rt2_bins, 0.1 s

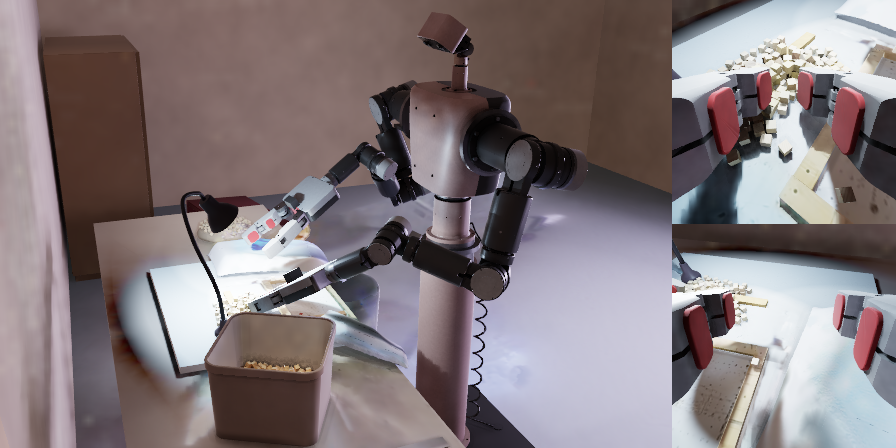R 515 -160 102, 83 20 -53, 21 -98 -3, 106. L 567 55 31, 50 -68 -53, -81 -58 -3, 33. Camera 945 1681 851, -32 -88 -34, -94 34 0

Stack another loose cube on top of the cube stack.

0 128 128 128 128 128 128 0 128 128 127 128 128 128 178
